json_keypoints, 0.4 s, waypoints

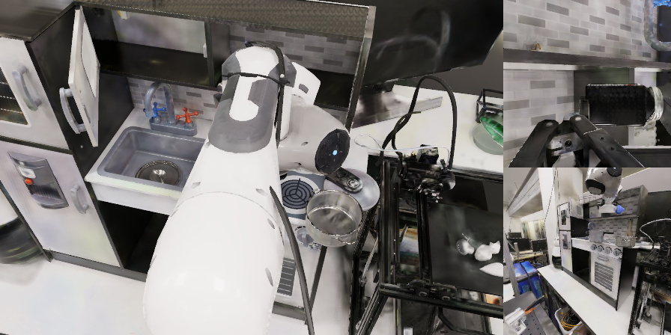R 753 100 772, 77 57 -30, -59 81 1, 66. Camera 51 -51 1294, 68 12 -73, 17 -99 0
{"arm": {"points": [661.4, 32.4, 808.0, 779.0, 65.5, 771.6, 727.9, 135.2, 772.4]}}

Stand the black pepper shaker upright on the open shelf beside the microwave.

{"arm": {"points": [692.5, -5.9, 806.3, 797.6, 45.8, 771.3, 768.9, 82.9, 771.5]}}
